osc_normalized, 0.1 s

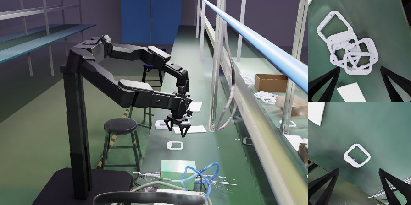R 525 -243 85, 0 0 -100, 71 -70 0, 99. L 530 227 53, -8 -21 -97, -88 48 -3, 99. Camera 560 -1766 809, -10 93 -34, 99 10 0

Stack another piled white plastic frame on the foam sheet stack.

[0.000, 0.000, 0.000, 0.000, 0.000, 0.000, -1.00, 0.007, 0.018, -0.012, -0.001, 0.005, -0.010, -0.99]
